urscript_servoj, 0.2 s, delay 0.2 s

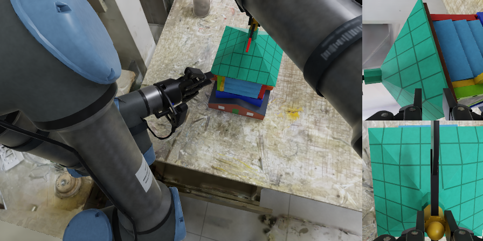R joints -57 -113 -76 -81 90 38, 618 -10 380, 1 0 -100, -9 -100 0, 20. L joints -61 -115 -153 37 24 -222, 477 97 281, 67 -67 -32, -23 23 -95, 22. Camera 91 7 885, 36 21 -91, 23 -96 -13
servoj([-0.9923, -1.9704, -1.3195, -1.4114, 1.5740, 0.6588]) # right
rq_move(196) # right
servoj([-1.0622, -2.0071, -2.6785, 0.6545, 0.4148, -3.8827]) # left
rq_move(192) # left

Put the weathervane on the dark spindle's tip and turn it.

servoj([-0.9947, -1.9763, -1.3106, -1.4261, 1.5783, 0.7501]) # right
rq_move(254) # right
